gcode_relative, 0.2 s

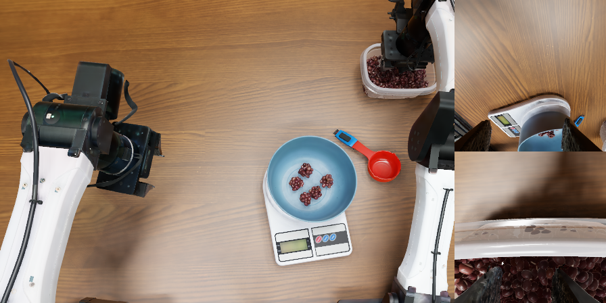R 508 -324 53, 3 3 -100, -6 -100 -3, 32. L 250 167 209, 8 -29 -95, 96 -25 15, 48. Camera 33 42 912, 33 0 -95, -4 -100 -1

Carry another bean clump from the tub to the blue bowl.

T1 G91 G1 X-2.1 Y0.2 Z-4.7 A0.1 B0.8 C0.0 S32.1
T2 G91 G1 X0.0 Y0.0 Z0.0 A0.0 B0.0 C0.0 S48.0
